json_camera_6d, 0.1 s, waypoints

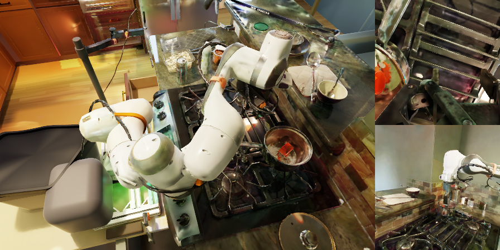R 266 -52 912, 0 61 80, -53 -67 51, 58. Camera 1105, 0 -60 -80
{"arm": {"position": [0.266, -0.052, 0.912], "rotation": [-0.848, 0.421, -0.322, -0.530, -0.675, 0.514], "gripper": 0.058}}

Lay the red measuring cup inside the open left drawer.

{"arm": {"position": [0.325, -0.006, 0.881], "rotation": [-0.863, 0.403, -0.303, -0.505, -0.694, 0.514], "gripper": 0.058}}
